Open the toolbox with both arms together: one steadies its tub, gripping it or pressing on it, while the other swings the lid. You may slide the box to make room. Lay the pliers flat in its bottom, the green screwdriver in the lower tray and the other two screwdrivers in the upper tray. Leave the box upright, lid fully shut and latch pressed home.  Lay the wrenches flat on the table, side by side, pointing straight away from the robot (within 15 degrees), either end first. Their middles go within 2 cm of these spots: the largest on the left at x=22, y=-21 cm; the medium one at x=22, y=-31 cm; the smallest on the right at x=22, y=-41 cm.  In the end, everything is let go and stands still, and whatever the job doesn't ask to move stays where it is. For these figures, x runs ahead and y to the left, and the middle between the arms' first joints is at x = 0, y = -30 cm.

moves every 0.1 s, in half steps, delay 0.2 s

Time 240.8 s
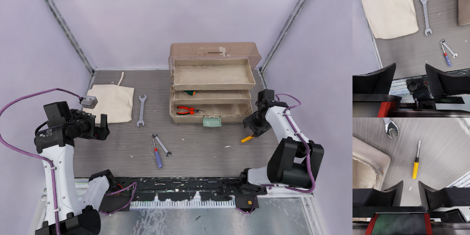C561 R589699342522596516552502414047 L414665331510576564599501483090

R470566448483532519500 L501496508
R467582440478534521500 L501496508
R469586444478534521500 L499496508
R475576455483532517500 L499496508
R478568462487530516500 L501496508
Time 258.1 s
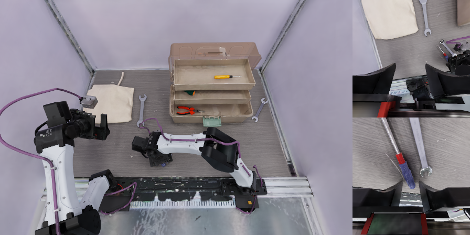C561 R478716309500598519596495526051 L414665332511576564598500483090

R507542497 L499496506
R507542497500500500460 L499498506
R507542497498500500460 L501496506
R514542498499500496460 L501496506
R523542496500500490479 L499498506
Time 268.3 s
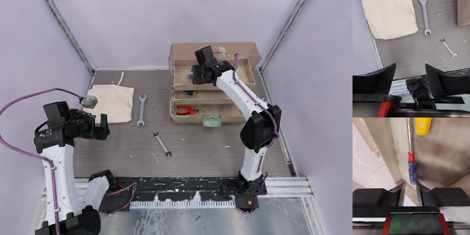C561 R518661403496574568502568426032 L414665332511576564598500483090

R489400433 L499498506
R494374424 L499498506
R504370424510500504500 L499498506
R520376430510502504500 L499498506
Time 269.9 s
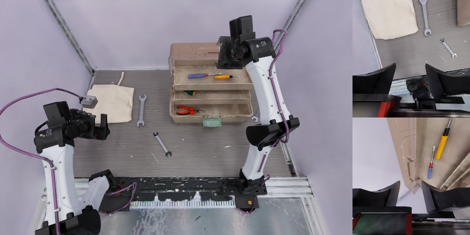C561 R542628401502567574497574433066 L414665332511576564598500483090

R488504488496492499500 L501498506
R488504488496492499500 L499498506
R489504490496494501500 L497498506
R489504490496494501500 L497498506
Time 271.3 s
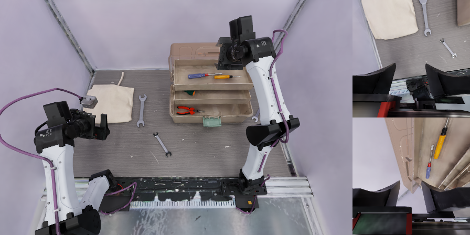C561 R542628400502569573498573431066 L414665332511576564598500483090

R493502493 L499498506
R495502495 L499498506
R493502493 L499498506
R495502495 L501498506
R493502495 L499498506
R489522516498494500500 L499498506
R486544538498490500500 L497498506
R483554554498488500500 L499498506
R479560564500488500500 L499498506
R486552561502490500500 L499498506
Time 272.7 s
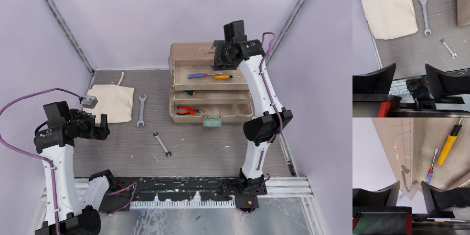C561 R539639409498570571502571430062 L414665332511576564598500483090

R487520421480496501500 L499498506
R487530405474496500500 L499498506
R492538397470496499500 L499498506
R492542401472496499500 L499498506
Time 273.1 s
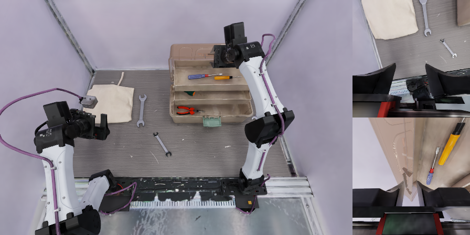C561 R539639407497570571501571430037 L414665332511576564598500483090

R493546410474496500500 L499498506
R491542430478496498500 L499498506
R492536450480496499500 L499498506
R491532466484496499500 L499498506
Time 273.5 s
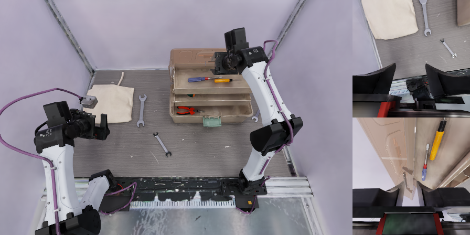C561 R539641397497574567501567426037 L414665332511576564598500483090

R493530470484496497500 L499498506
R490530472484496499463 L499498506
R490530472486496500463 L499498506
R490534472484496497476 L499498506
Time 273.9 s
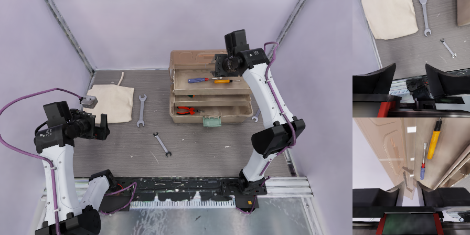C561 R539641396496574567500567426031 L414665332511576564598500483090

R490534472484496497475 L501496506
R497540455487498496475 L501496506
R502546438489500494490 L499496506
R504560426493500493490 L497496506
R505568420495500495490 L497496506
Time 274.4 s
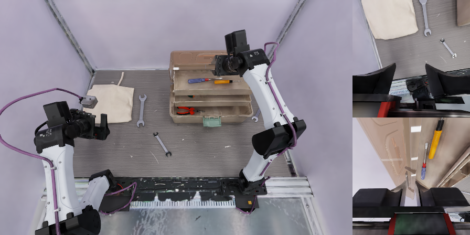C561 R539641395496573568500568427026 L414665332511576564598500483090

R505580418499500494490 L499496506
R505590420501500494490 L499496506
R506600426503500494490 L499496504
R507608434505498493490 L499498504
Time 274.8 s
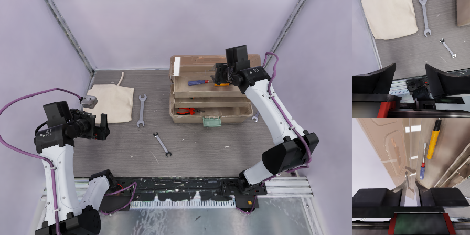C561 R539644389496564576500576435026 L414665332511576564598500483090

R505614442507498493490
R506620450509500493490
R506626461509500493490
R507632469511502494490
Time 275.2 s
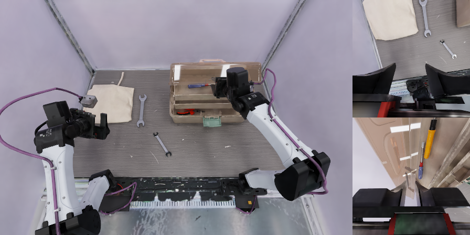C561 R539650380495550586500586449026 L414665332511575565598501483090

R506638479515502492490
R507634485521504493490
R508636491517504493490
R510632491511506492490
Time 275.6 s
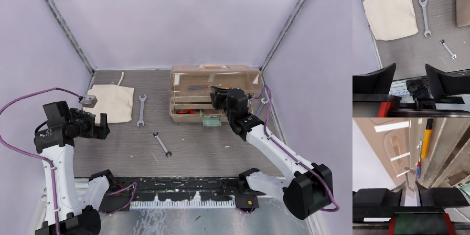C561 R539658375493532594500595468026 L414665332511575565599501483090

R511608496499506492514
R511608492483506491507
R516610490471508489506
R514618486464506484500
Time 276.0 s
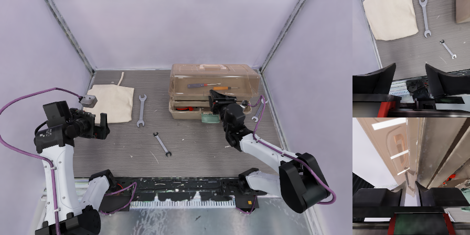C561 R538661376493511599497599489030 L414665332511575565599500483090

R515618484462506482500
R515618484462506482500
R515620484462506482500
R515632482465506480500
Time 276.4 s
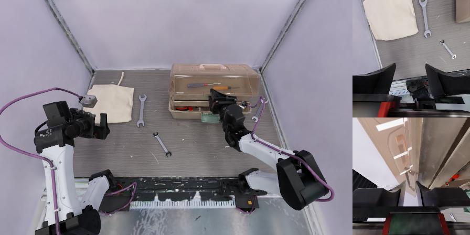C561 R538661376493509599494599491032 L414665332511575565599500483090

R517644481469506481500
R518654479471506481500
R518662477471506479500
R518672477467506476500
R518682475464506474500
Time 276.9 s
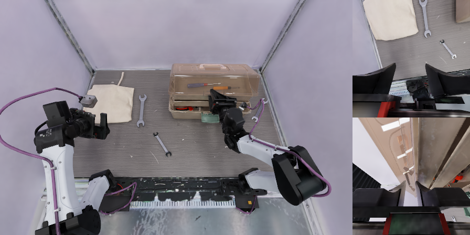C561 R538661376493501600491600498031 L414665332511575565599500483090

R519680457456506471500
R520676438448506469500
R520678424438506468500
R520686414431502466500
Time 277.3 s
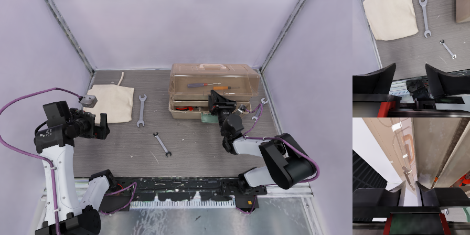C561 R539661375494489599486599510031 L414665332511575565599500483090

R513662421426500470469
R505566446443500487468
R501526441446502495480
R501530433438502496500
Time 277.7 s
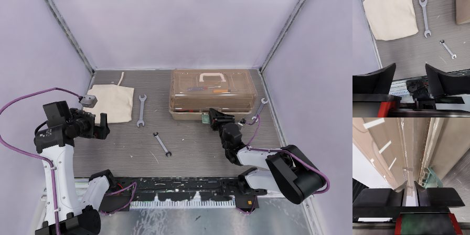C561 R541682363495519598499598481010 L414665332511575565599500483090

R510602427429502486500
R521668422425504478500
R522672443442504480500
R516636464465504488500
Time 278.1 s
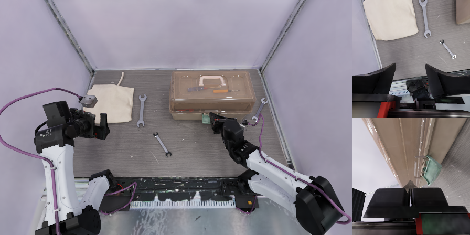C561 R540681356493537593497593463000 L414665332511575565599500483090

R511578480485504495500
R512572474483500491500
R513568468480498489500
R516572466476498486500
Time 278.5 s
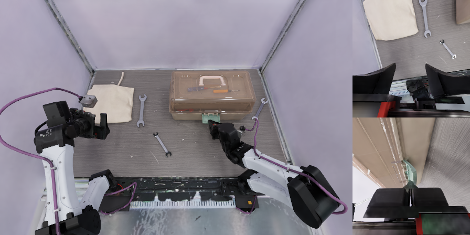C561 R540692355496546589497589454000 L414665332511575565599500483090

R516572464476498486500
R514572466476496486500
R516572464476496486500
R514572464476496486500
R514572464476496486500
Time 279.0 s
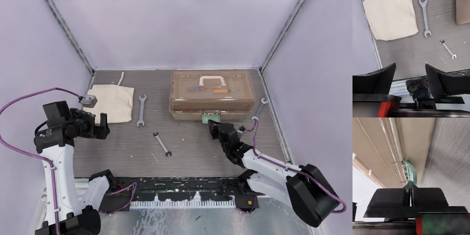C561 R540692355496545589496589455000 L414665332511575565599500483090

R512572463476496484500
R514572464476496484500
R516572464474496484500
R516572464474496484500
R514572464474496484500
R514572464474496484500
R514572464474496484500
R514572464474496484500
R516572464474496484500
R516572464474496484500
R516572464474496484500
R514572464474496484500
R514572464474496484500
R514572466476496486500
R516572466476496484500
R514572466476496484500
R514570466476496484500
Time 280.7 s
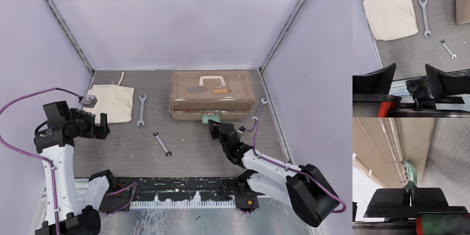C561 R540692355496545589496589455000 L414665332511575565599500483090

R514568466476496484500
R512534474472492485500
R509502479468486485500
R504492460466482484500
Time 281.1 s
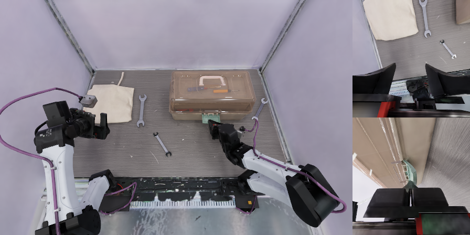C561 R540692355496544589495589455000 L414665332511575565599500483090

R501482441472482487500
R496508441483486493500
R496536451490492496500
R494566473492494497500
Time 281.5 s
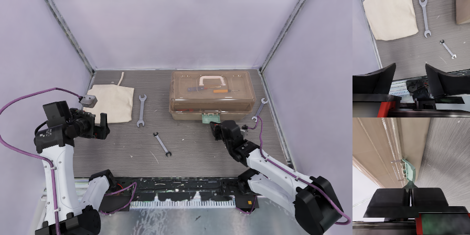C561 R542691350494555583503583445000 L414665332511575565599500483090

R500582486494498497500
R497542504
R489500516511502508500
R487472520514502510500
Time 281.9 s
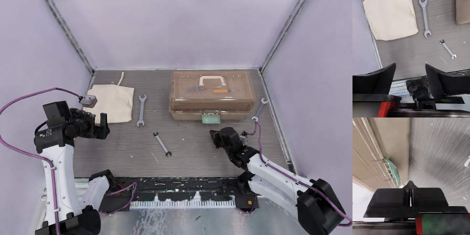C561 R542703344494563578509578438000 L414665332511575565599500483090

R489464520516502511500
R491472515513502508500
R492474513511502508500
R494476511511502508500
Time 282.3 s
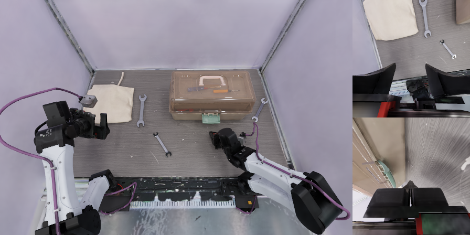C561 R542704344494563578509578438000 L414665332511575565599500483090

R494478511509502508500
R494478511509502508500
R494478511509502506500
R492480511509502506500
R494478511509502506500
R494478511509502506500
R494480511509502506500
R494480511509502506500
R494480511509502506500
R494480509509502506500
R494480509509502506500
R497482508507502505500
